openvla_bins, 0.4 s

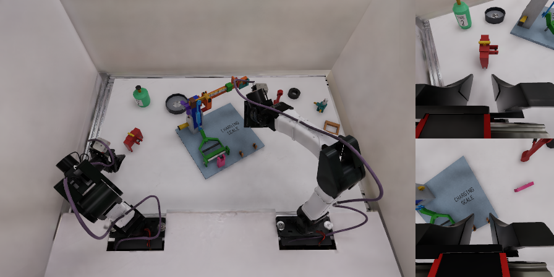R 181 -67 991, -3 -15 99, 100 0 3, 38. L -367 60 989, 43 -59 68, 89 39 -22, 50. Camera 950, -1 -50 -87

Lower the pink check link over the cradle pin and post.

146 121 140 122 160 179 103 128 128 128 128 127 128 134
